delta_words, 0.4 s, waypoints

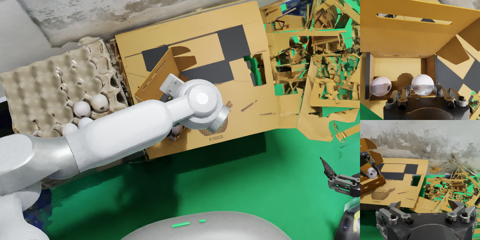R 347 1001 189, -30 60 74, 93 1 37, 97. L 35 1141 350, 0 94 33, 56 -28 78, 43. Camera 1382, 0 97 25, 100 0 0

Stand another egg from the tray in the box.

L right 2 down 27 away 3 tipleft 1 close 7
